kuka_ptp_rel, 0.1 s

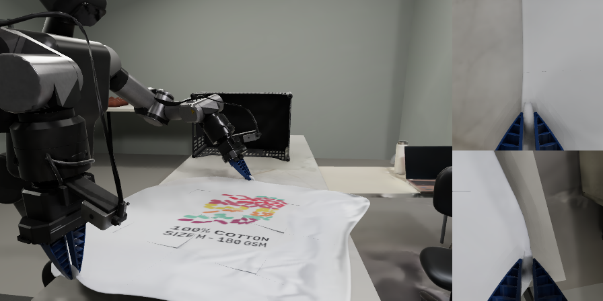R joints -81 -105 96 -100 73 -60 115, 295 -445 59, 2 7 -100, -28 -96 -7, 10. L joints -34 50 -29 -103 -138 -62 -116, 508 210 16, 59 -18 -79, -28 -96 0, 10. Camera 590 -854 337, -14 97 -21, 99 15 0

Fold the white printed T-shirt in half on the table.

R: PTP_REL {A1 -0.63, A2 -1.51, A3 -0.64, A4 0.04, A5 -1.65, A6 -1.09, A7 -1.24}
R: GRIP(0.5)
L: PTP_REL {A1 -0.53, A2 -0.54, A3 -0.27, A4 0.44, A5 -0.16, A6 -0.08, A7 0.06}
L: GRIP(0.0)
